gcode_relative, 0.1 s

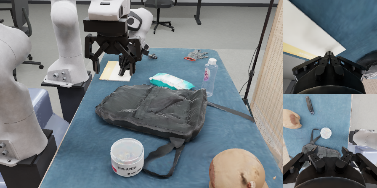R 329 -250 307, -1 -1 -100, -100 -1 1, 85. L 238 297 29, -37 -30 -88, 65 -76 -1, 1. Camera 466 -835 601, -9 85 -52, 99 11 0

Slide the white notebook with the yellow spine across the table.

T2 G91 G1 X0.3 Y0.1 Z-0.1 A0.0 B0.0 C0.0 S0.3
